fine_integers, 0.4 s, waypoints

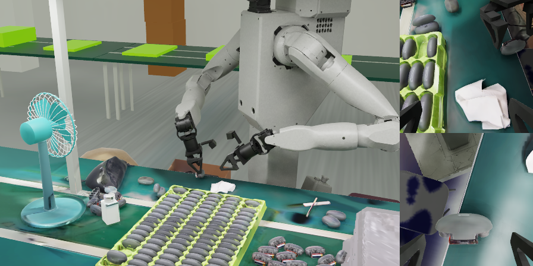R 326 -66 44, -28 12 -95, 36 93 1, 89. L 279 126 133, 59 -52 -62, -69 -72 -6, 89. Camera 964 1699 890, -32 -88 -34, -94 34 0
32565,-6635,4398,-5187,-27888,-1011,8939,27864,12605,13269,23968,-10112,12060,8925

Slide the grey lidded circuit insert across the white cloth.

31848,-6843,2953,-5149,-27904,-892,8939,27878,12573,13292,23975,-10121,12034,8925
